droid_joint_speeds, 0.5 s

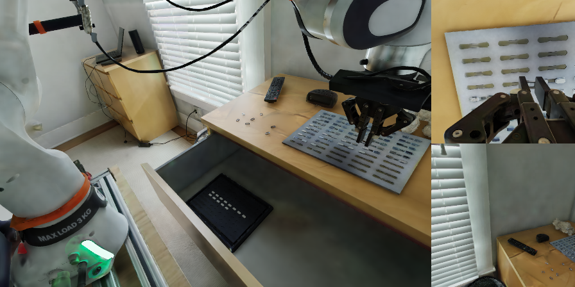R joints -18 32 -7 -103 6 135 -27, 598 -267 62, 0 1 -100, 2 100 1, 14. Camera 121 -403 407, 40 69 -60, 79 -60 -16

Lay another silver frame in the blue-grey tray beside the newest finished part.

[-0.04, 0.09, 0.01, 0.11, 0.00, -0.02, -0.11, 0.96]
